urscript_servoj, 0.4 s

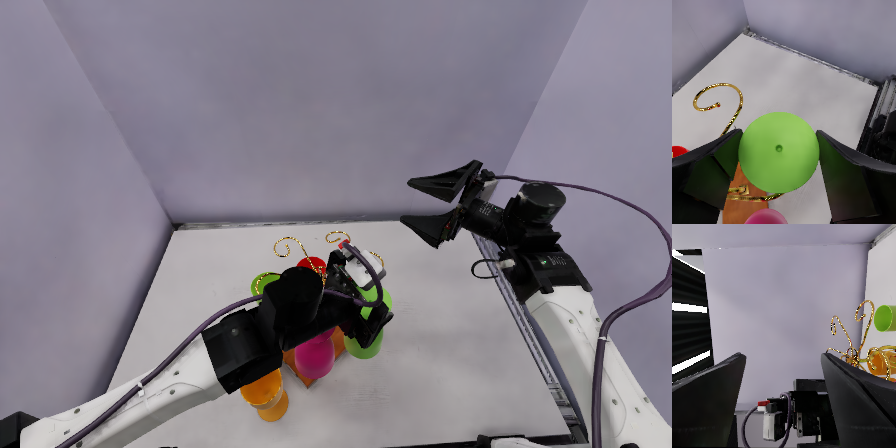R joints 0 75 81 -5 -48 91, 349 -149 466, 66 75 0, 1 0 -100, 78. L joints -59 79 77 -12 0 1, 230 -76 345, 51 -83 -23, -85 -52 -1, 74. Camera -51 6 831, 69 -3 -72, -5 -100 0
servoj([-0.0043, 1.3131, 1.4085, -0.0797, -0.8378, 1.5824]) # right
rq_move(2) # right
servoj([-1.0301, 1.3727, 1.3383, -0.2012, -0.0055, 0.0092]) # left
rq_move(16) # left

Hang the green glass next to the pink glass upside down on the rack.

rq_move(0) # right
servoj([-1.0330, 1.3703, 1.3363, -0.2016, -0.0083, 0.0084]) # left
rq_move(0) # left
